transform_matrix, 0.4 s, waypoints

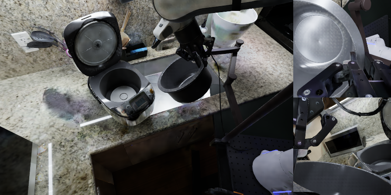R 356 -270 477, -58 13 -80, -76 25 59, 15. Camera 503 154 876, 7 -54 -84, -99 -13 0
matrix: -0.275 -0.764 -0.583 0.356 -0.960 0.249 0.126 -0.270 0.049 0.595 -0.803 0.477; gripper: 0.015

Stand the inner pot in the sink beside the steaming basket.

matrix: 0.132 -0.790 -0.599 0.326 -0.985 -0.035 -0.171 -0.300 0.114 0.612 -0.782 0.426; gripper: 0.000
